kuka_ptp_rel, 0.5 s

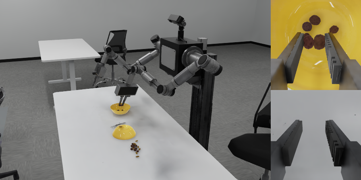R joints 145 -76 -89 -82 12 113 -3, 547 -388 153, 42 0 -91, -1 -100 0, 24. L joints -124 -122 159 -65 -13 86 3, 402 -121 69, 23 -27 -93, -96 -22 -18, 21. Camera 940 1680 869, -32 -88 -34, -94 34 0

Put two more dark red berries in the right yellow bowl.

R: GRIP(25.1)
L: PTP_REL {A1 0.63, A2 -1.04, A3 0.63, A4 2.86, A5 0.61, A6 -2.08, A7 -0.28}
L: GRIP(17.1)
